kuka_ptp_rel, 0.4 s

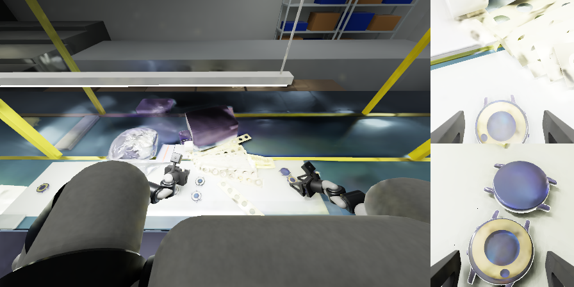R joints 23 50 7 -100 17 10 -38, 450 -332 18, 59 44 -68, 59 -81 0, 61. L joints 10 51 -22 -105 35 10 4, 498 222 49, 78 -26 -57, -31 -95 0, 56. Torso joints 706. Base. Camera 63 59 685, 70 1 -72, 0 -100 -1

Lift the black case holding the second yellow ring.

R: PTP_REL {A1 -0.22, A2 -0.16, A3 -0.21, A4 0.32, A5 -0.19, A6 -0.16, A7 -0.30}
R: GRIP(62.7)
L: PTP_REL {A1 0.40, A2 2.35, A3 0.10, A4 -3.31, A5 1.86, A6 1.34, A7 1.14}
L: GRIP(55.6)
